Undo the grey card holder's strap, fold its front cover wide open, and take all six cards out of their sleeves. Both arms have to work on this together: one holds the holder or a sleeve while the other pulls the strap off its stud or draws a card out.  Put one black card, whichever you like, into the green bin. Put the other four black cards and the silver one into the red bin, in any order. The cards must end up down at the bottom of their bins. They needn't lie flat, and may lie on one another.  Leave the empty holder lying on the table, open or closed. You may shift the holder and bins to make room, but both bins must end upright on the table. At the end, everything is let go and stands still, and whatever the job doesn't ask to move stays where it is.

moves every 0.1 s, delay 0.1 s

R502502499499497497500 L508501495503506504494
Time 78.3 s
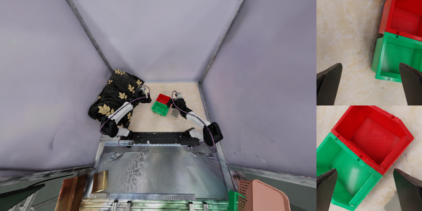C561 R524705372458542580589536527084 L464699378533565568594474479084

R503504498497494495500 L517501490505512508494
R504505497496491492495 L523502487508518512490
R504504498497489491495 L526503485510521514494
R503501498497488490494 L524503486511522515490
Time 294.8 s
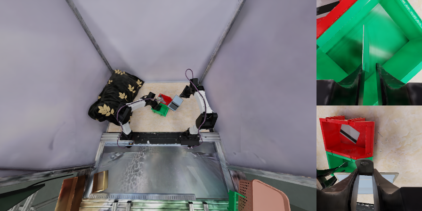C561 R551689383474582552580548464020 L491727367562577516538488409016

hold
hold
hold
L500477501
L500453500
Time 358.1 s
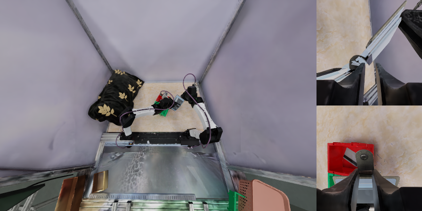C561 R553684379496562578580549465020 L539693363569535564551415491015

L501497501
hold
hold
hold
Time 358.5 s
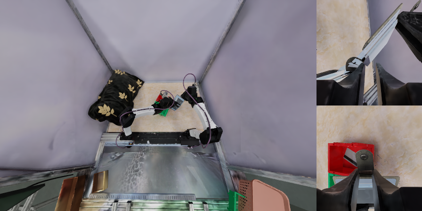C561 R553684380496562578580549465020 L540692363569534564551414491015

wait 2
L501499499
L501498499
L501498498
L501497498
L502497497
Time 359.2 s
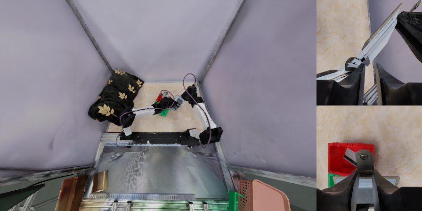C561 R553684380496562578580549465020 L540692364569535564551415491015

L502496497
L502495496
L501495496
L501495497
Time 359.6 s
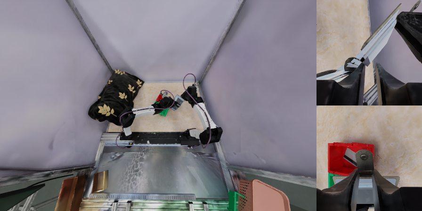C561 R553684380496562578580549465020 L540691364569535564552415492015

L501495498
L500496498
L500496498
L500495498
L500496498
L500496499
L500496499
L500496499
L500496499
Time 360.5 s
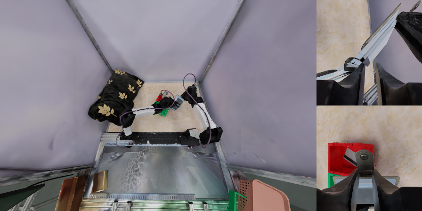C561 R553684380496562578580549465020 L540691364568535564552415492015

L500496499
L500496499
L500496499
L500496498
L500495498
L501494497
L501494497
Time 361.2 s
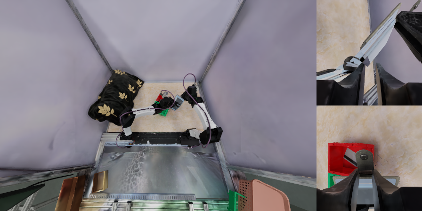C561 R553684380496562578580549465020 L540691363568535564552415491015

L500493498
L500493498
L500494499
L500494499
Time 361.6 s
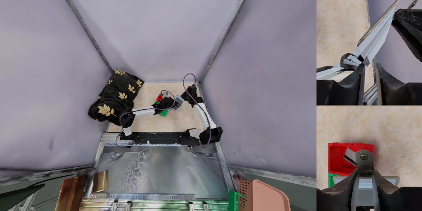C561 R553684380496562578580549465020 L540691362568535564552415491015

L500495500
L500495500
L500495500
L500495500
L499495501
L499496501
L499497501
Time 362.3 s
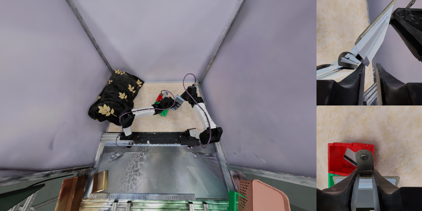C561 R553684380496562578580549465020 L540690362568535564552415491015

L500498501
hold
hold
hold
